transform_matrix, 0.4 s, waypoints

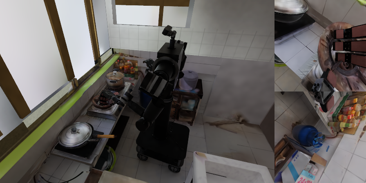R 355 -482 309, 93 -3 -36, -3 -100 1, 117, tips -37 84 167, 70 211 227, 66 238 202, 64 257 169. L 561 233 200, 8 -62 -78, -98 -21 7, 42, tips -22 -99 155, -28 -150 164, -36 -161 132, -36 -177 104. Camera -197 1288 1226, 30 -77 -56, -93 -37 0
right matrix: 0.357 -0.026 0.934 0.355 0.000 -1.000 -0.027 -0.482 0.934 0.009 -0.357 0.309; gripper: 0.117; thumb: -0.037 0.084 0.167; index: 0.070 0.211 0.227; middle: 0.066 0.238 0.202; ring: 0.064 0.257 0.169
left matrix: 0.204 -0.976 0.080 0.561 -0.757 -0.209 -0.619 0.233 0.620 0.066 -0.782 0.200; gripper: 0.042; thumb: -0.022 -0.099 0.155; index: -0.028 -0.150 0.164; middle: -0.036 -0.161 0.132; ring: -0.036 -0.177 0.104

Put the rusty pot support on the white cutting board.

right middle: 0.065 0.238 0.202; ring: 0.063 0.257 0.169
left matrix: 0.361 -0.910 0.203 0.474 -0.698 -0.408 -0.588 0.321 0.618 0.070 -0.783 0.225; gripper: 0.041; thumb: -0.022 -0.099 0.156; middle: -0.037 -0.160 0.132
